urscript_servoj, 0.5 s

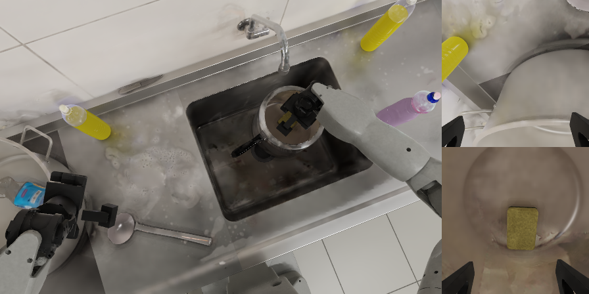R joints -37 -55 53 89 25 0 82, 558 -341 202, -5 2 -100, 89 45 -4, 69. L joints 97 74 -91 -123 -14 19 89, 502 317 530, 29 15 -94, -84 51 -18, 88. Camera 400 1 1197, 15 -6 -99, -34 -94 0
servoj([-0.6525, -0.9659, 0.9276, 1.5607, 0.4414, -0.0086, 1.4382]) # right
rq_move(61) # right
servoj([1.6905, 1.2841, -1.5811, -2.1472, -0.2472, 0.3248, 1.5513]) # left
rq_move(5) # left

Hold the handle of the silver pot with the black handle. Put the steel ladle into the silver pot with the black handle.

servoj([-0.6578, -1.0240, 0.8990, 1.6970, 0.3937, -0.1005, 1.4288]) # right
rq_move(60) # right
servoj([1.6241, 1.2528, -1.6217, -2.3071, -0.3445, 0.5936, 1.4575]) # left
rq_move(93) # left
